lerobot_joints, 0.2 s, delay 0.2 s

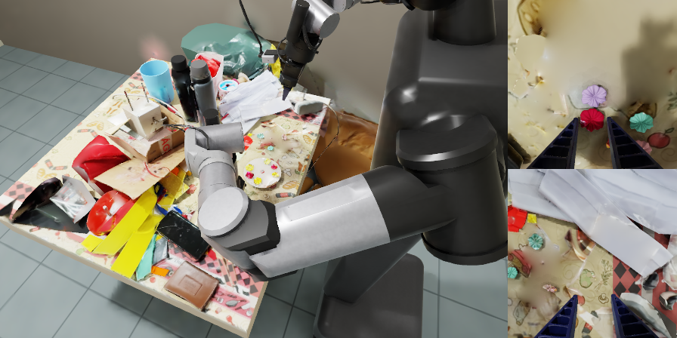R joints -48 -85 48 -125 -71 73 -33, 340 -292 127, 27 0 -96, 1 -100 0, 34. L joints -65 41 -66 -86 68 81 65, 372 125 14, 0 -1 -100, -57 -82 1, 30. Camera 144 491 746, 23 -57 -79, -93 -36 -1
{"right_j1.pos": -47.9, "right_j2.pos": -84.5, "right_j3.pos": 48.1, "right_j4.pos": -125.4, "right_j5.pos": -70.8, "right_j6.pos": 72.5, "right_j7.pos": -33.2, "right_grip.pos": 33, "left_j1.pos": -65.3, "left_j2.pos": 40.8, "left_j3.pos": -66.1, "left_j4.pos": -85.9, "left_j5.pos": 68.1, "left_j6.pos": 81.5, "left_j7.pos": 65.3, "left_grip.pos": 29}

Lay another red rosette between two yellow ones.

{"right_j1.pos": -47.9, "right_j2.pos": -84.5, "right_j3.pos": 48.1, "right_j4.pos": -125.4, "right_j5.pos": -70.8, "right_j6.pos": 72.5, "right_j7.pos": -33.2, "right_grip.pos": 33, "left_j1.pos": -65.3, "left_j2.pos": 40.7, "left_j3.pos": -66.2, "left_j4.pos": -85.8, "left_j5.pos": 68.1, "left_j6.pos": 81.6, "left_j7.pos": 65.2, "left_grip.pos": 8}
